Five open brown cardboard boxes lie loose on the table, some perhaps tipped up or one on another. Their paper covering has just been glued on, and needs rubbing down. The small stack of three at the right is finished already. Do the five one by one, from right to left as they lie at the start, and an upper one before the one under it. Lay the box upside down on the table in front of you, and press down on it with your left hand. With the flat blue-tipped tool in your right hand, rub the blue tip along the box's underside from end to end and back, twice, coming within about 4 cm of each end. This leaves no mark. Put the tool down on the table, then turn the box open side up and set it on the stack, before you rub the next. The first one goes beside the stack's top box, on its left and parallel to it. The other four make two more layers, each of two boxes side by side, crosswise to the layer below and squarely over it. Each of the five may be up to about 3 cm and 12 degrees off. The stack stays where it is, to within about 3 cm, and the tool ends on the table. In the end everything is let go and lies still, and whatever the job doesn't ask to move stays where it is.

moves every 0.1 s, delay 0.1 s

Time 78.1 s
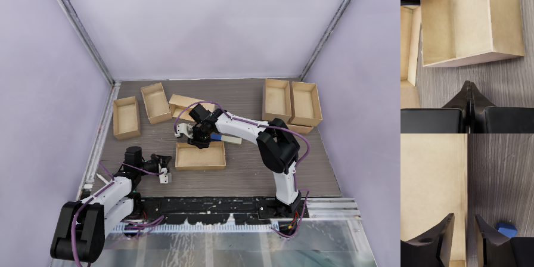C560 R494707356455589502501498600028 L463707341581545537491572431000

R512455509514490505500 L508500502512510504500
R512445515525485513500 L507500501509509503500
R525450507538475520500 L505500501506506502500
R534459502547468525500 L504499500505504501500
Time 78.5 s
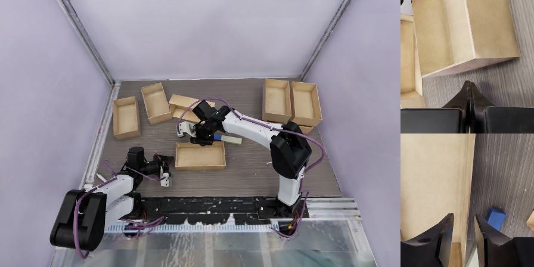C560 R498695355449586508491486599029 L465709341582546534482577439000

R543473492554463527500 L503497501504503500500
R543476488558460529500 L502498501
R541484486557463528491 L501498500
R540489485555467526491 L501498500
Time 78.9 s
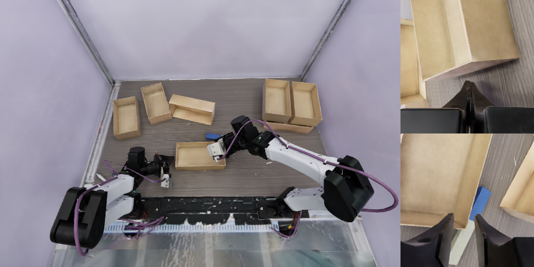C560 R517690346426564522473442577028 L465709341583546533480579442000

R529502491546476520488 L501498500
R520514495538483515494 L501498500
R503525500524490509482 L501498500
R495534504514495505485 L501498500
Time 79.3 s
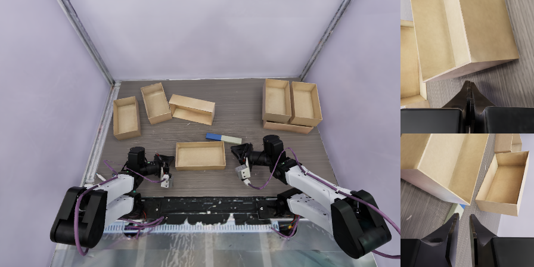C560 R529695342412539528474413542012 L466709341583545533480579442000

R493534503504498501492
R494529501500499499500
R497512503
R498503506503501500500
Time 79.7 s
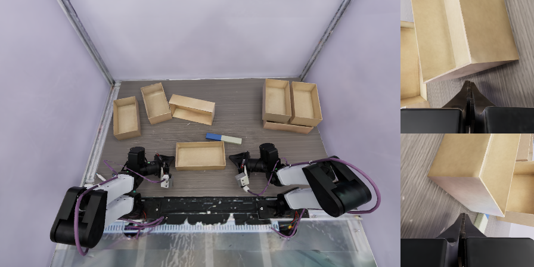C560 R528707339411539523473413541000 L466709341583545533480579442000

R501504504
R502508502
R503510501497502498500
R503511500497502498500
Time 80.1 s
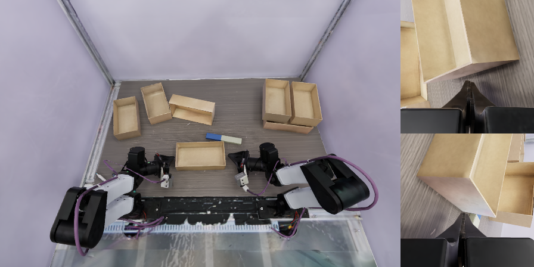C560 R527706340410537525474411537000 L466709341583545533480579443000

R503510500497502498500
R502506501498502498500
R502503502
R501501502
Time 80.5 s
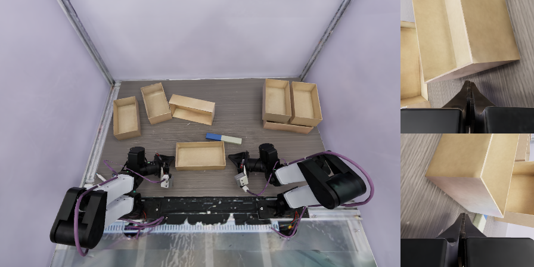C560 R528708340411539524473412540000 L466708341583545533480580443000

hold
hold
hold
hold
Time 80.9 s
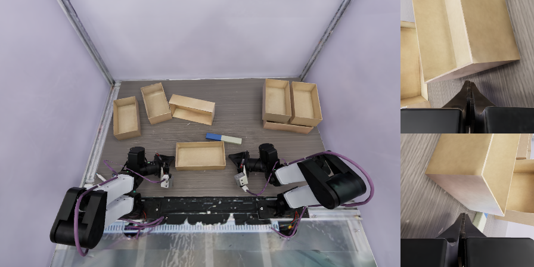C560 R528708340412539525473412540000 L466708341583545533480580443000

R493497506504500500500 L500501504504500503500
R487495512509501499500 L500501508508499506500
R484495510511499497500 L503501507507499506500
R485493510513498497500 L505501505505497505500
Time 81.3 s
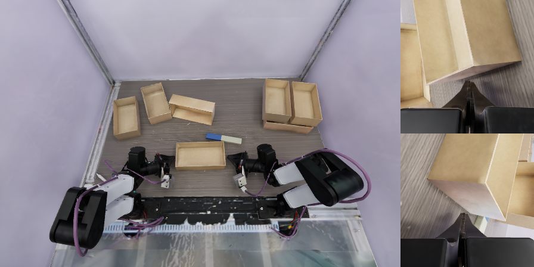C560 R526710340412541525470413539000 L467708341583545533478581446000

R488489509508500498500 L505503500500496504500
R490490506502502499500 L504504496496495503500
R489489504 L504502495496496502500
R488487502500499502500 L505501493496498501500
